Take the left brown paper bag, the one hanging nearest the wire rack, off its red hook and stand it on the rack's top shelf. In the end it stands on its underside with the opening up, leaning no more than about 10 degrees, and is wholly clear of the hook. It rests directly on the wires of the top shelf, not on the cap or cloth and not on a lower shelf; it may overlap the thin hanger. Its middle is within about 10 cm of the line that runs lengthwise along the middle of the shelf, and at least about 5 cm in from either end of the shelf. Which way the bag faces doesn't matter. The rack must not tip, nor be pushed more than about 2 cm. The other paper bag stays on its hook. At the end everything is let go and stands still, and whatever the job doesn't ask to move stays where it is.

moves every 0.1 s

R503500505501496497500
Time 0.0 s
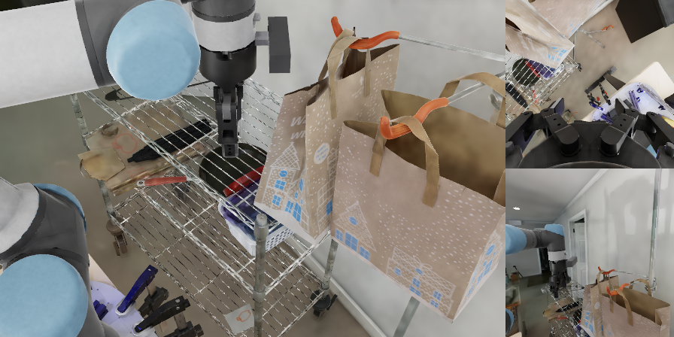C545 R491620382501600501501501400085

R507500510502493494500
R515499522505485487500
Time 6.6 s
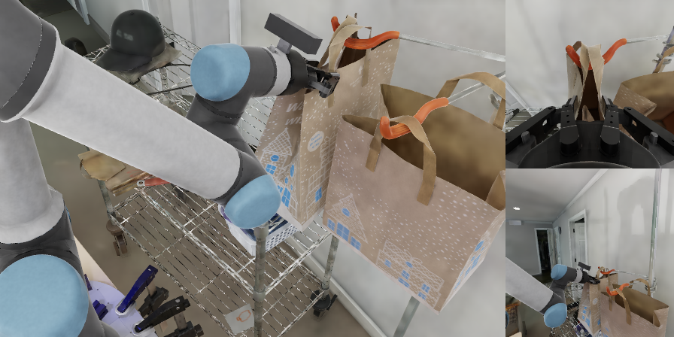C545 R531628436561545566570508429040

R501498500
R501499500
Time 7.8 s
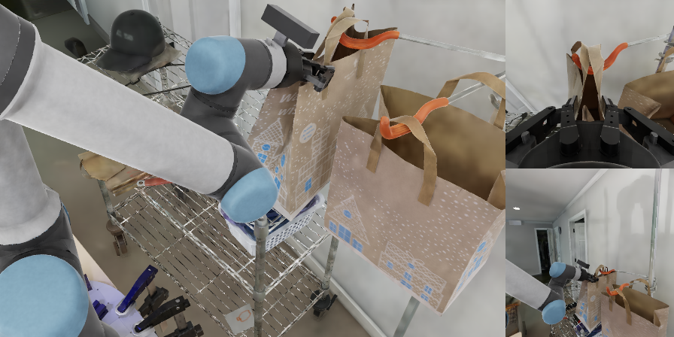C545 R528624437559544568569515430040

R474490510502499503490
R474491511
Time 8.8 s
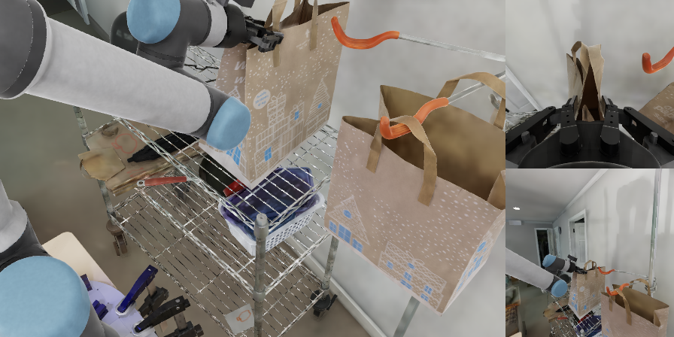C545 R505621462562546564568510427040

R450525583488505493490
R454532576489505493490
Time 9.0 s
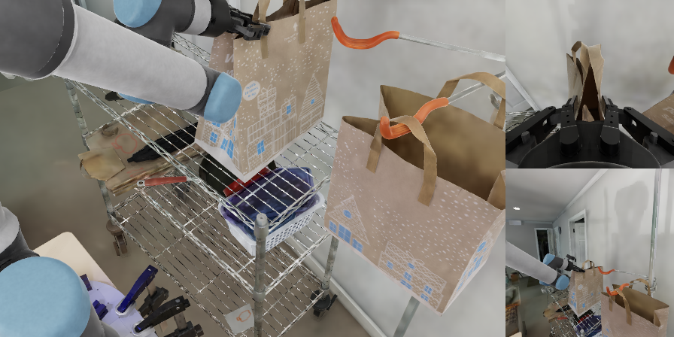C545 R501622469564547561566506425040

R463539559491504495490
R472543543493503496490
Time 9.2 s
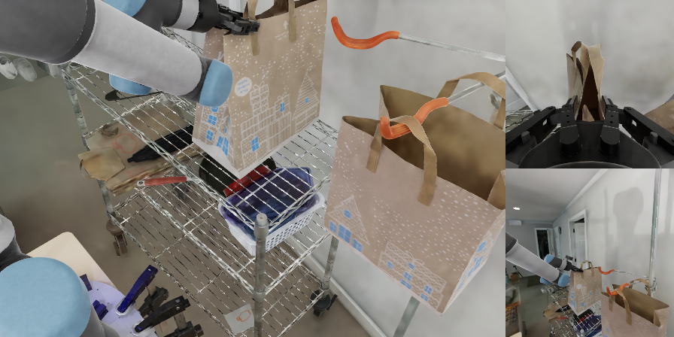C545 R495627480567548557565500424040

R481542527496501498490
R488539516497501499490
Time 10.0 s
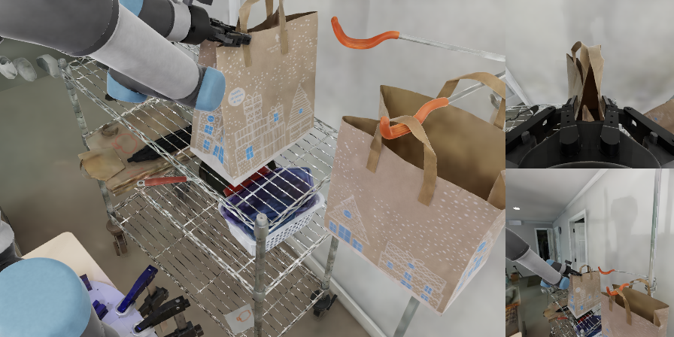C545 R491637485569548554563496423040

R498503501
R498502501
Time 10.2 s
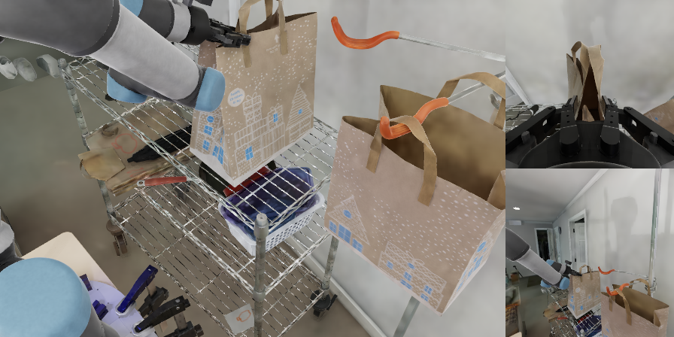C545 R491638485569548554563496423040

hold
hold
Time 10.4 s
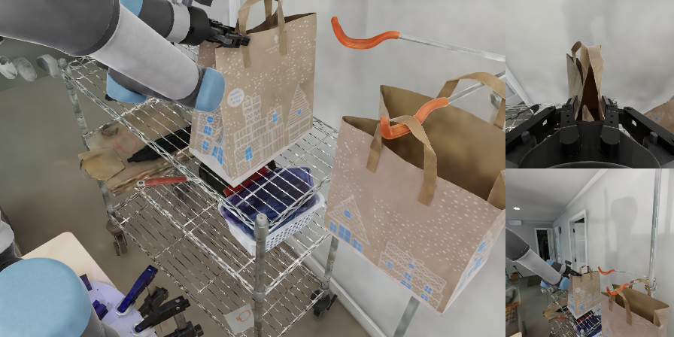C545 R491638485569549554564496423040

hold
hold
hold
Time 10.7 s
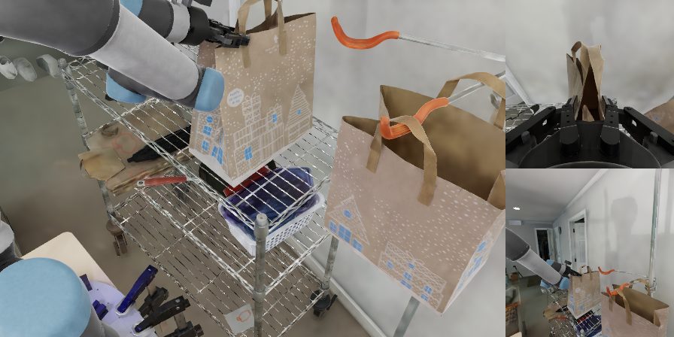C545 R491638485569549554564496423040

R500499499500500500540
R500499499500500500540
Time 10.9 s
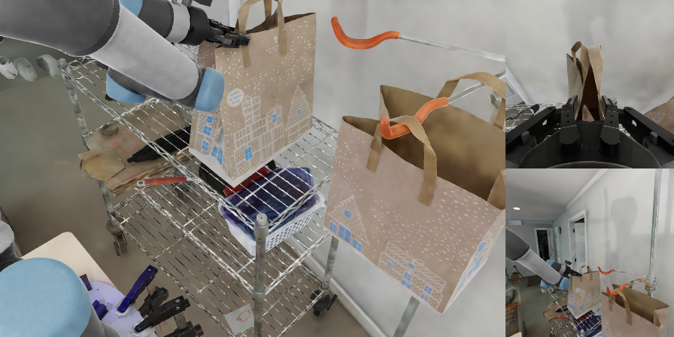C545 R491638485569549554564496423040

R500499499500500500540
R499499498500500500540
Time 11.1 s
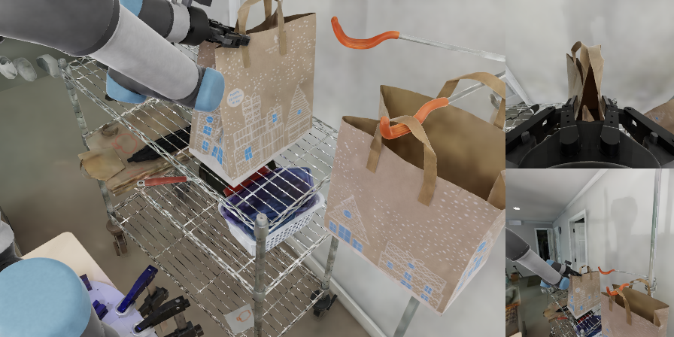C545 R491638485569549554564496423048

R494494494500500500540
R489489490500500500529
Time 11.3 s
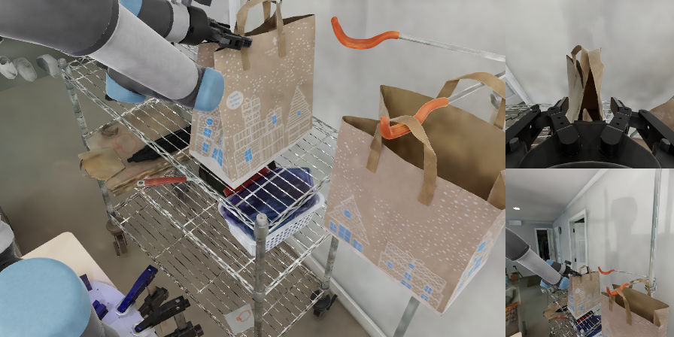C545 R490638485569549554564496423075

R478480482500500500514
R468472475500500500505
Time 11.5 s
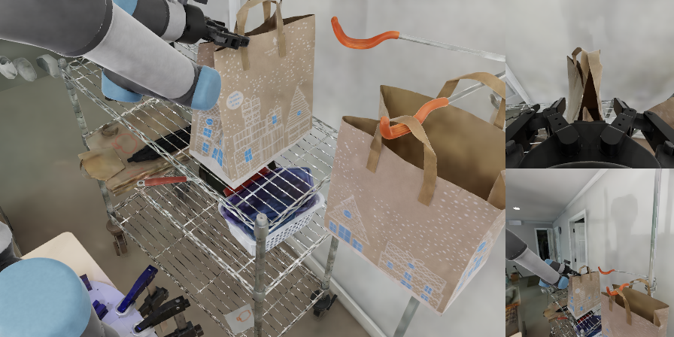C545 R489636484569548554564496423080

R460465469500500500505
R456462466
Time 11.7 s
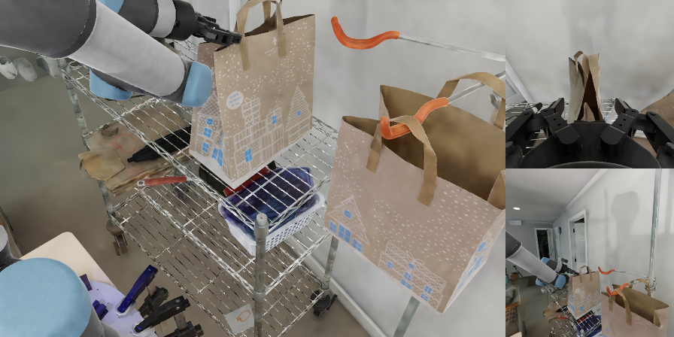C545 R485633481569548554564496423085

R461466469
R466471474
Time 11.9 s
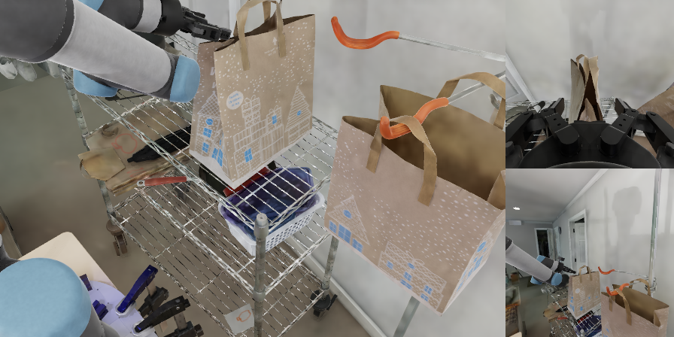C545 R480628477569548554564496423085

R477481482
R485488488
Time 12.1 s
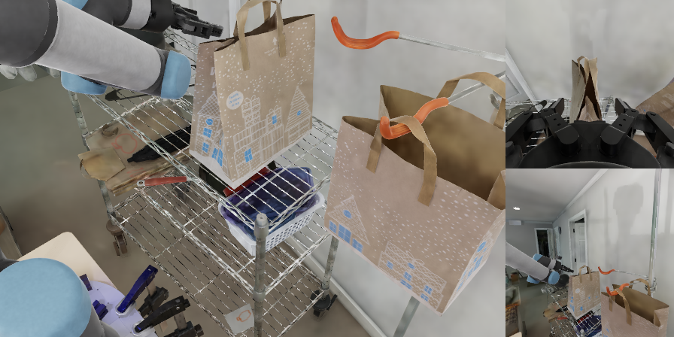C545 R476624473569548554564496423085

R492494493
R496498496
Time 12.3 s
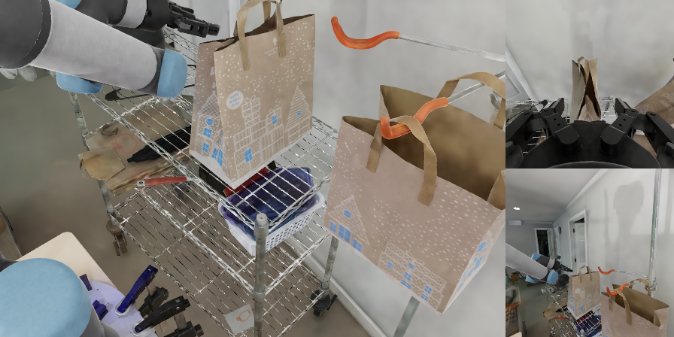C545 R475623473569548554564496423085

R498500498
hold
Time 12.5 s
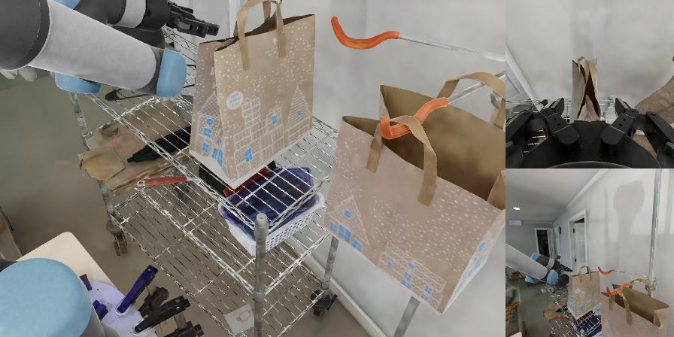C545 R474623472569548554564496423085

hold
hold
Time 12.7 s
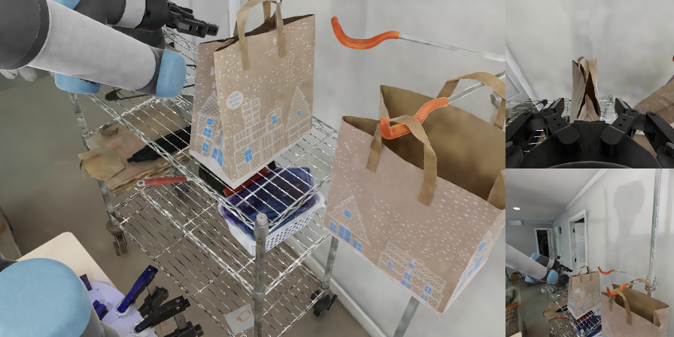C545 R474623472569548554564496423085

hold
hold
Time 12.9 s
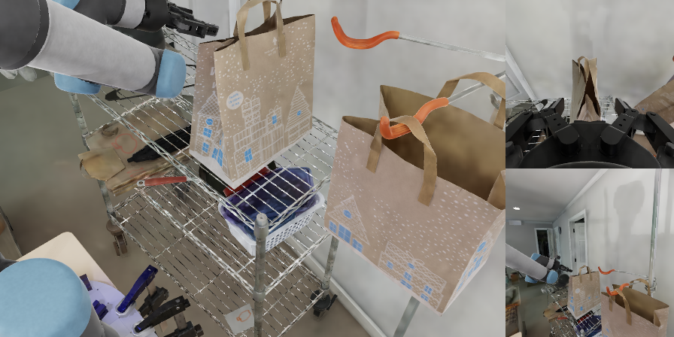C545 R474623472569548554564496423085

hold
hold
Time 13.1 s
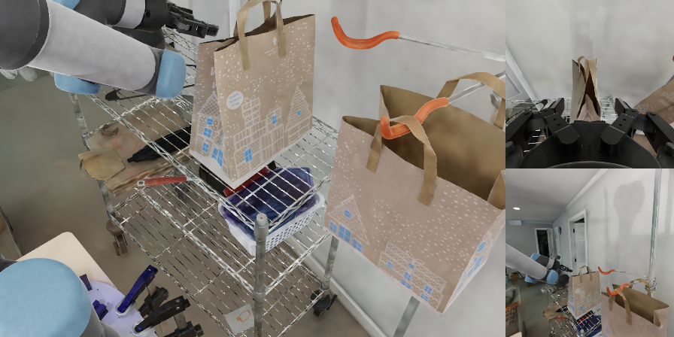C545 R474623472569548554564496423085

hold
hold
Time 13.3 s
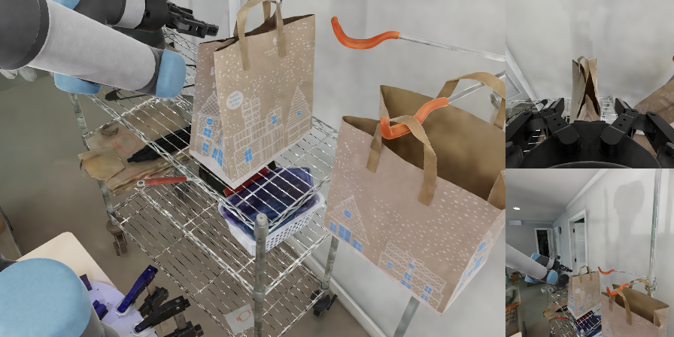C545 R474623472569548554564496423085

hold
hold
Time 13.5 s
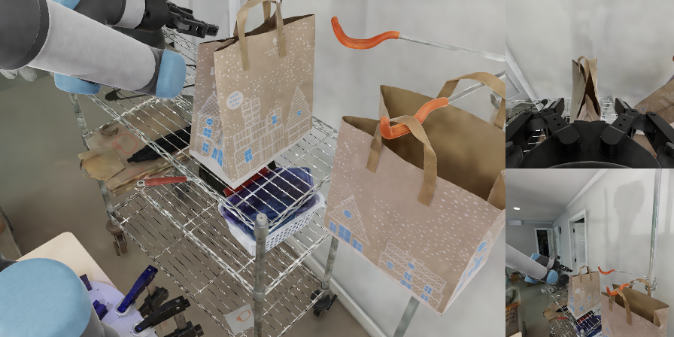C545 R474623472569548554564496423085

hold
hold
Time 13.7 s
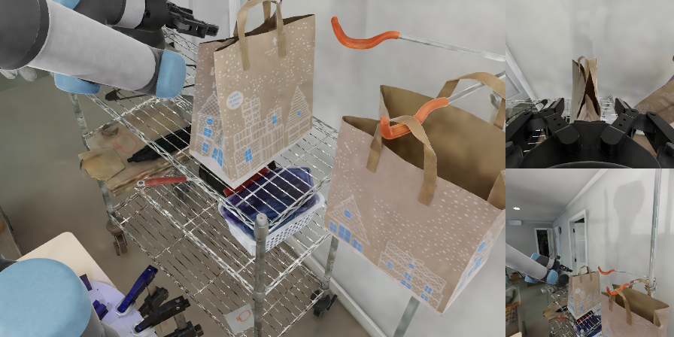C545 R474623472569548554564496423085

done
